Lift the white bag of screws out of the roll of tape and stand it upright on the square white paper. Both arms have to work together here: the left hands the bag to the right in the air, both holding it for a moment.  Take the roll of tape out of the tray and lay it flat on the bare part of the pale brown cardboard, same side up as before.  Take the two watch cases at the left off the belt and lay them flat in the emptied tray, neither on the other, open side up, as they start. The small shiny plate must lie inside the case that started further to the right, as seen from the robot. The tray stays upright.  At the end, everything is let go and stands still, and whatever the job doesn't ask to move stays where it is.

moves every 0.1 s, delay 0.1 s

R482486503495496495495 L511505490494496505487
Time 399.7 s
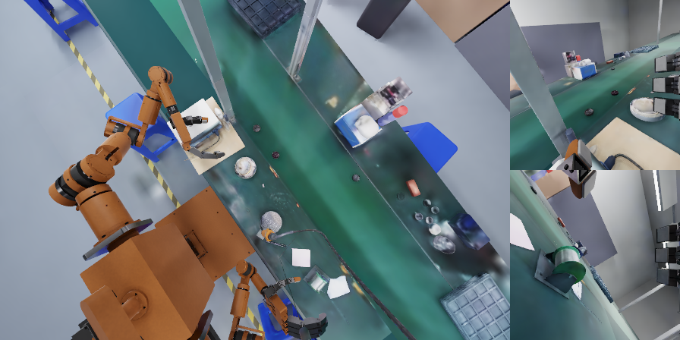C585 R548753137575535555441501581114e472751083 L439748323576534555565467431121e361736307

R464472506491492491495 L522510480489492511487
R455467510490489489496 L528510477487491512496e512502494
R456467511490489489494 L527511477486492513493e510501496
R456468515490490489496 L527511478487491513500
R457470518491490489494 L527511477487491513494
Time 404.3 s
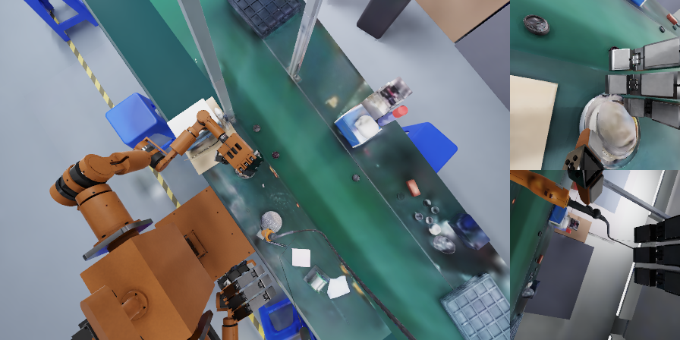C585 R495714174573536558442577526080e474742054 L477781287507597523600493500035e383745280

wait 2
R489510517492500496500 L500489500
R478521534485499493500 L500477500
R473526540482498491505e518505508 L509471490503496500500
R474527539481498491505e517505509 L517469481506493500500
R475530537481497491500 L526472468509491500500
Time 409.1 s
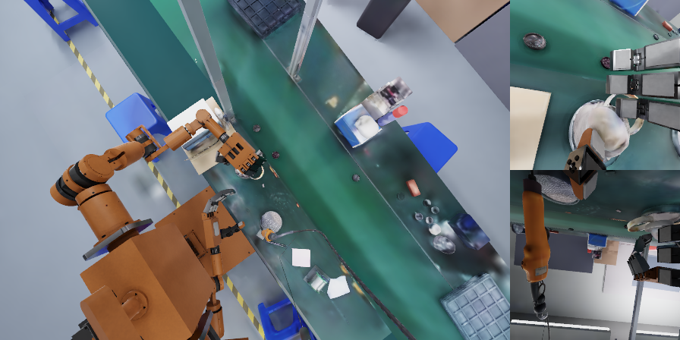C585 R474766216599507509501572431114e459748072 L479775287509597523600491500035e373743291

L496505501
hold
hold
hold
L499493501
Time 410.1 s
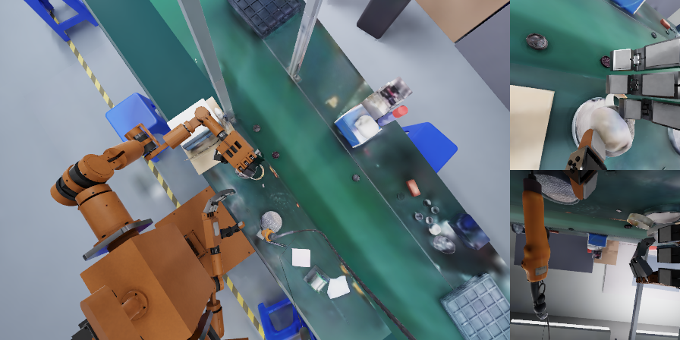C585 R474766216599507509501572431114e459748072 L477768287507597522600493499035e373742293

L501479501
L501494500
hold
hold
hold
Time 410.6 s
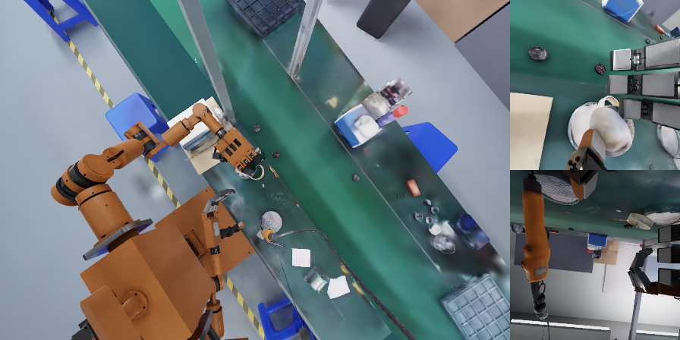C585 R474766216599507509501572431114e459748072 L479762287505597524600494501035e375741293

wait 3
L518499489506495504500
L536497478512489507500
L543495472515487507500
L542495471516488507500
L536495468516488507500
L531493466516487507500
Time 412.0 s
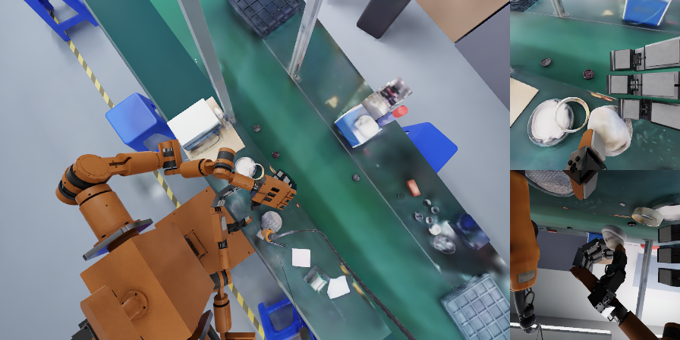C585 R486766226599508509500572431114e468751081 L508758252461570559589511545035e402737272

R538499527e530505527 L505497493503499500500
R522500516
R507499505
hold
hold
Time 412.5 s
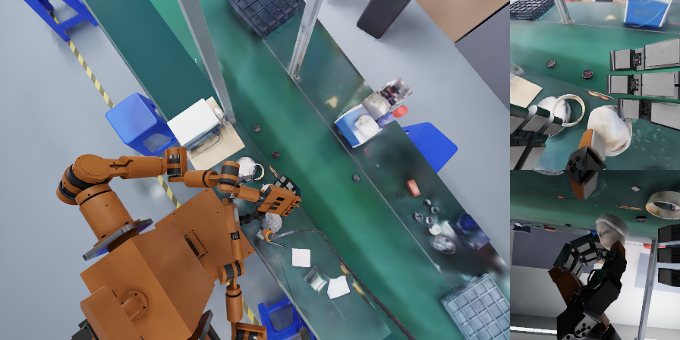C585 R497766232599507508500572431114e478753089 L509757250460569561588511546035e406735266

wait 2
R512497504 L498500501499501498500
R525494508500501499500 L497500502497501495500
R527493511500501499492 L497501502496502493500
R523494512500500499492 L496502502496502493500
R515496510500500500489 L497501501498501496500
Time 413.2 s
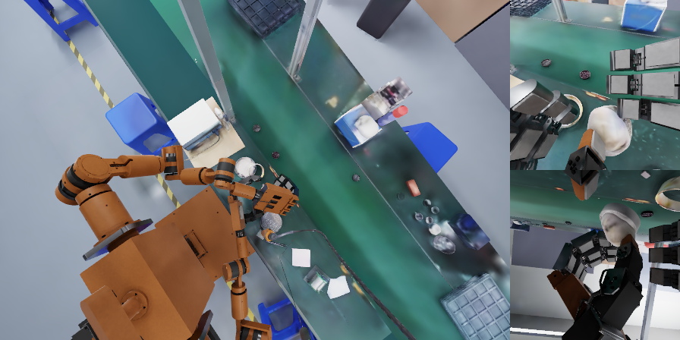C585 R506764237599506508501573431107e483752092 L508757251468575558590505543035e402738268

R508497509500500500486 Le497500508
R503498507500500500491 Le501498507
R501498506500500500486
R500498505500500500488
R500498505500500500483
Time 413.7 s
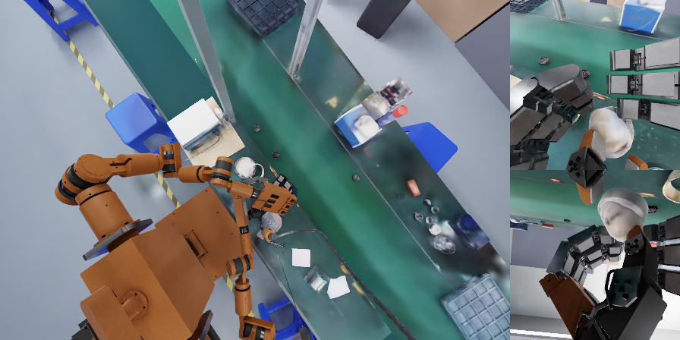C585 R507763240599508508500572431061e486752096 L508758250469576557590505543035e399739271

R500498504500500500490
R500498503500500500484
R500499502
hold
hold
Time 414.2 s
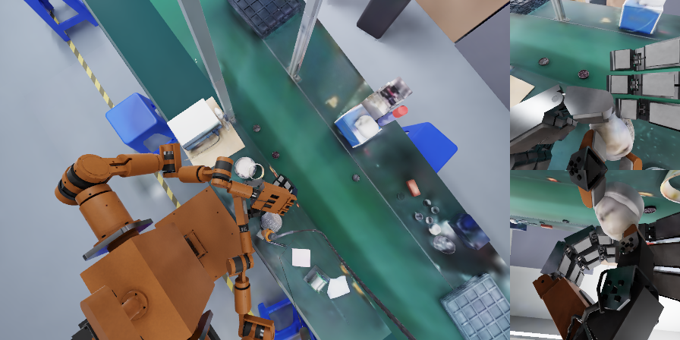C585 R507763241599508508500572431050e485752097 L508757250469575558590504543035e399739271

hold
hold
L500500500500500500518
L500499500500500500518
L500499499499500500522
L500499500500500500516
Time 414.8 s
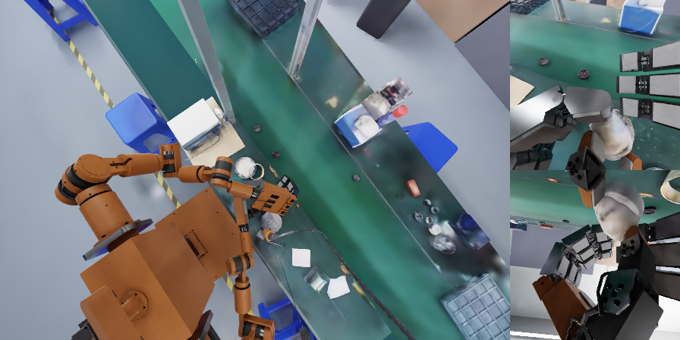C585 R507764241599507508500572430050e485752097 L508757251469575558590503543068e401738270

L503487497500500500507
L507475494
L506462494
L504453496
L503447500
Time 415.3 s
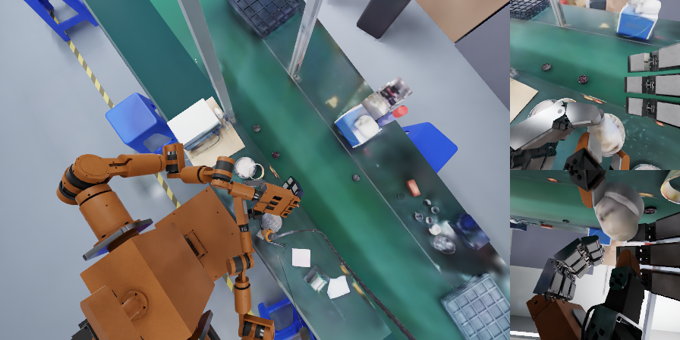C585 R507763241599507508500572430050e485752097 L510744249469575558590504543071e407734271

L502444503
R496501496 L505461522499495495500e513485518
R491502492 L508480541498490491500e493500525
R476506479500500501500 L508508549499489491500
R464510467500500502500 L507527545499490492500
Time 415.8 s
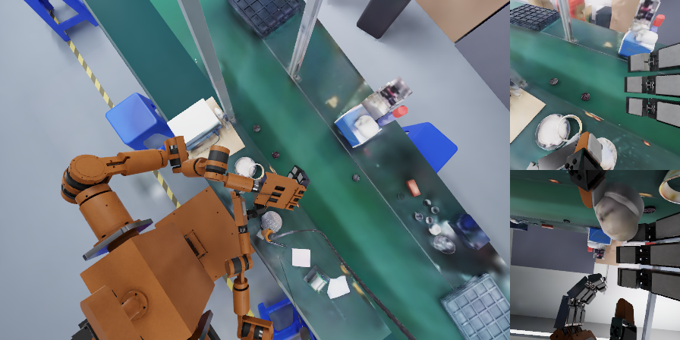C585 R504763237599507507500573431050e481752092 L513728263471579554585495553071e410730276

R461514460499500503500 L506540538498491493500
R465514457499500503500 L505545534498492494500
R468514455500500503500 L505547531499493494500
R470514453501499504500 L505547531499493494500
R476514450501499505500 L505547532498492494496e471514496
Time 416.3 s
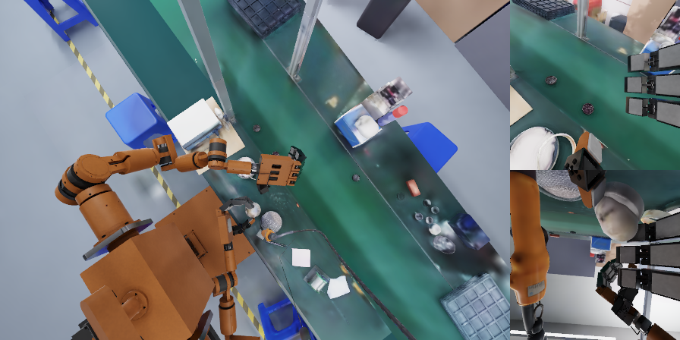C585 R485770212599514508496573431050e474748069 L516753283473584547574486566069e392740280

R482514448501498504500 L504546532498492494500e475511498
R492512446502498504500 L504546531498492493500
R501509444502498504500 L505546531498492493495
R515503447502498502500 L504542522499495496500
R527500450501499501500 L502536513500498498500
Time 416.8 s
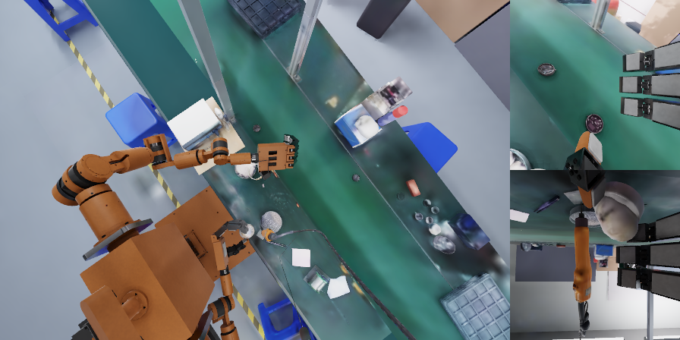C585 R483775187597521512492574433050e486738049 L517776297475587543564482574064e383743282

R533498452 L501519505
R534497453 L501504501
R535498455499499499500
R535499456
R538502458497500500500
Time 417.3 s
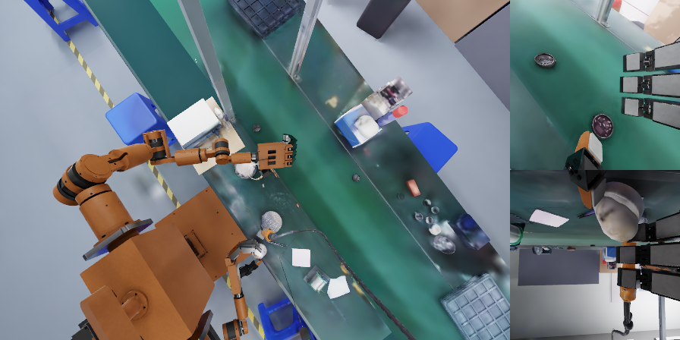C585 R501774164597522513492574433050e498720032 L518780298476587543564481574063e382742286

R540504460496501502500
R547502471495502503500
R553499481494503504500e510476490
R557496489493505504500e508482493
R558493494492506502500
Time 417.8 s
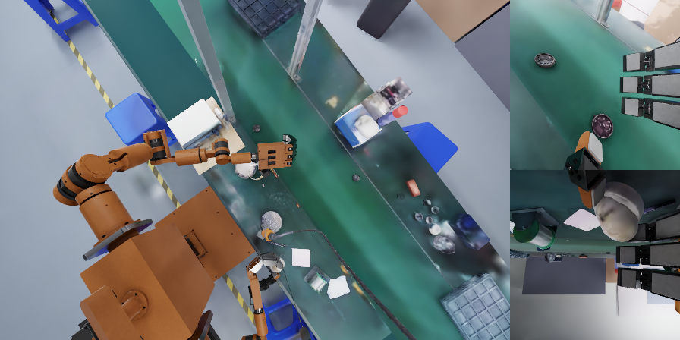C585 R526775151595530505483566427050e505707025 L518780298476587542564481575063e382742286

R553495497490510500500
R550495500489514498500
R533497507489516498500
R521497513489517496500
R506500509494510499500
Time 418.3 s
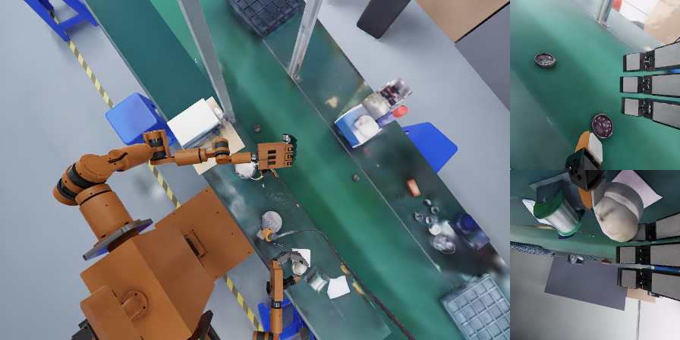C585 R547772154594525477467552422050e504710027 L518780298476587542564481575063e382742286

R500502501498503501500
hold
hold
hold
hold
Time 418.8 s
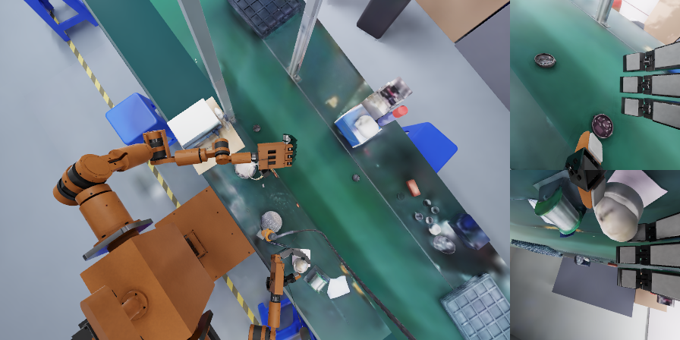C585 R548772154593525474464551422050e501717031 L518780298476587542564481575063e382741287

R504505508494500503500 L501507501
R508510517488500505500 L502514502
R508510514491500502500 L501514502
R504511507 L500512501
R501510502 L500508501
R500508500 L501506500
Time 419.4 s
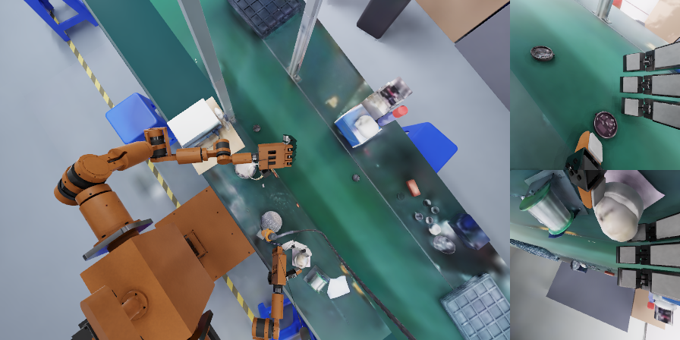C585 R550778159592525470462540417050e506721036 L519785298477588542564481575063e383740289

R500504500 L500503500
hold
hold
hold
R499500500500500500517 L498502500500499500491
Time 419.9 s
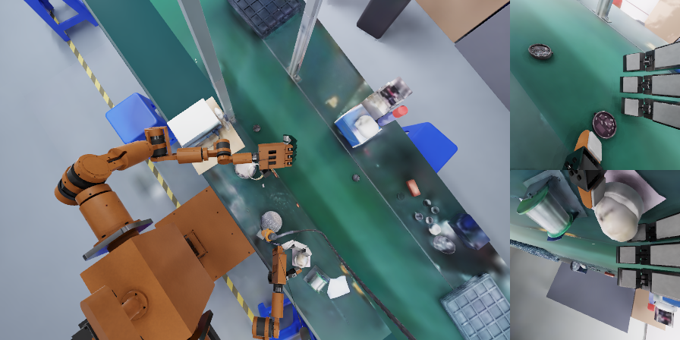C585 R550778159592525471462541417050e506722036 L519786298477588542564481575063e383740290

R500499500500500500517 L496503501500499500491
R500499500500500500520 L496504500499500502495
R500499500500500500515 L498503501499500503491
R500498500500500500517 L499502501500500502492
R500496500500500500511 L500500500501500501488
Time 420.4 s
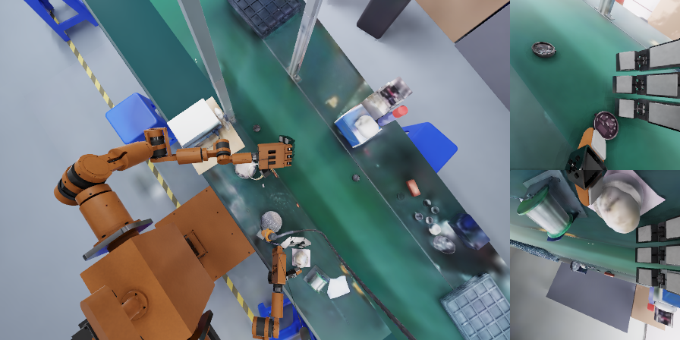C585 R550779159592525471463540416091e505721036 L518787298475588541564483575032e383740289

R500488500503500499500
R500480500505500497500
R500473499510500493500
R500470499514500490500
R499483499509500494500
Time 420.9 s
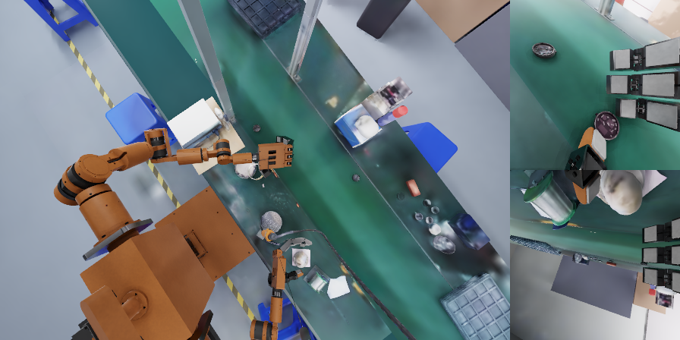C585 R550767160595520475467555423094e502720033 L518787298474587541564483575035e383740288

R498497499
hold
hold
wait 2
R492499488504492503500 L500486500
R483499477509484506500 L500473500
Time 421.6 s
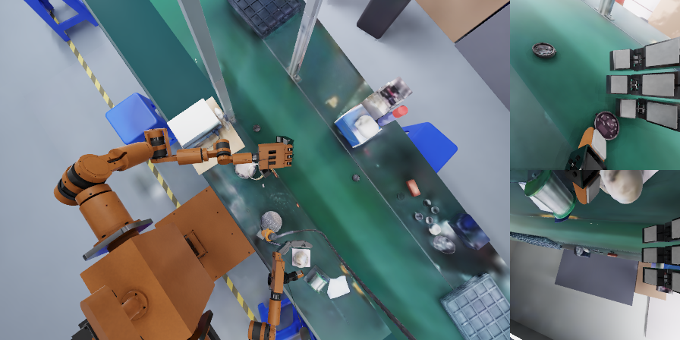C585 R548766158595522480470559425094e499716030 L517786299473587542564484575035e383742285

R467503479508486504490 L493466494
R452506488506490501490 L487464485500498500500
R442511491504493502496 L481480478500496500500e489517443
R442512489502495501492 L477495475500496500500
R443515489500496501495 L476501473500496501500
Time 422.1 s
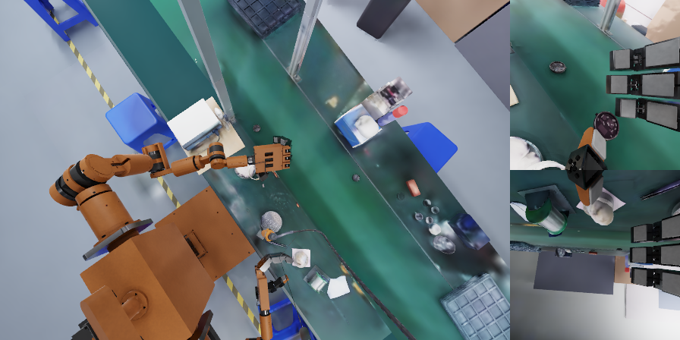C585 R522770149596527500482565426072e500705022 L509773289472587541560482578035e378747264

R443517489500497500491 L476502474501496501500e484505446
R444520492498498500496e470510498 L477501473501496501500
R444523495497499501494 L477501473500496501500
R445524499496500501496 L477500474500496501500
R446527501495501502494 L476500475500497500500
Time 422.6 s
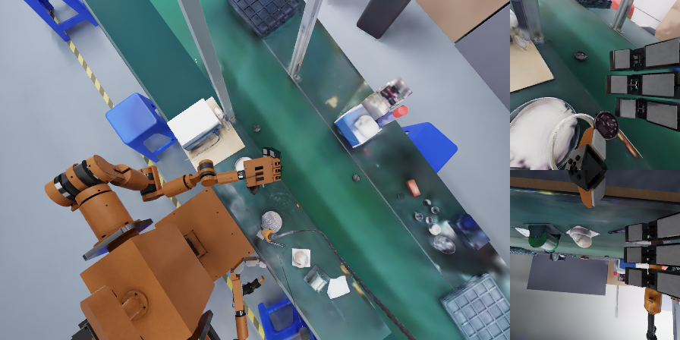C585 R496780146596526502485563423055e486709022 L499773277468586541556482581034e369749243

R449531504493502504495 L476500475501501500500
R451533507491503505492 L476500475501505501500
R458539511488504508495 L476500475501507501500
R465545514486505512493e459523523 L476499475501507500500
R471545516485506515496e462523527 L476499475501507500500
